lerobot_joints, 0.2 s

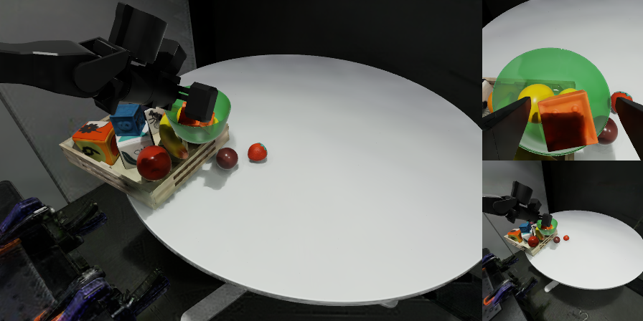R joints -3 103 79 -12 -15 -9, 517 19 187, 80 22 -56, 25 -97 -2, 72. Camera 205 -414 487, 54 51 -67, 68 -74 -1
{"j1.pos": -2.8, "j2.pos": 102.6, "j3.pos": 78.9, "j4.pos": -12.1, "j5.pos": -14.9, "j6.pos": -9.0, "grip.pos": 84}

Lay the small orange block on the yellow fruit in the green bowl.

{"j1.pos": -3.8, "j2.pos": 94.8, "j3.pos": 78.4, "j4.pos": -18.8, "j5.pos": -14.3, "j6.pos": -8.2, "grip.pos": 100}
